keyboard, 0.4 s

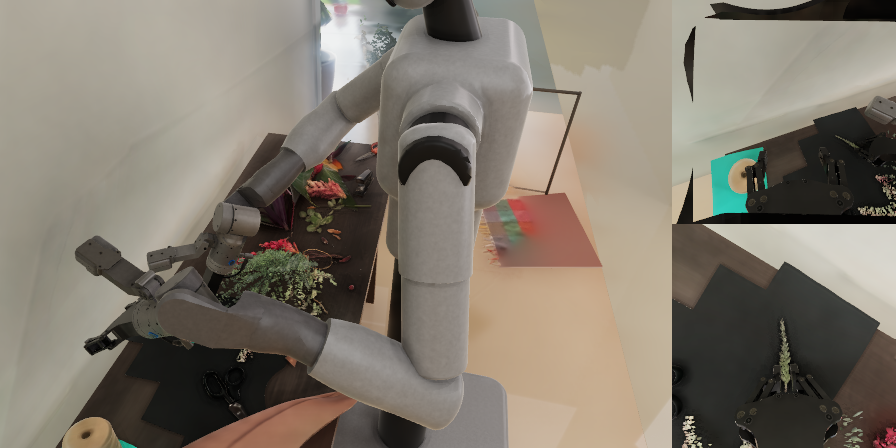R -299 824 723, -42 89 -15, -35 0 94, 14. L -353 618 518, -70 60 39, 48 -1 88, 72. Camera 848, 0 62 78, 100 0 0

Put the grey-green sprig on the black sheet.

R> a1 f1 w1 x5
